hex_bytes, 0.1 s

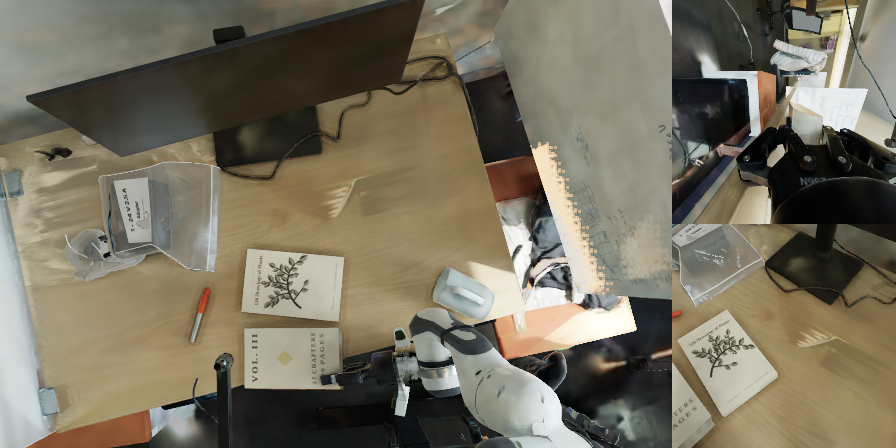R -30 1357 -245, -96 18 -20, -18 -98 -3, 43. Camera 1408, -1 100 9, 100 1 0

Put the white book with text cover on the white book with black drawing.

80082D7FB7D97F97F5F4D
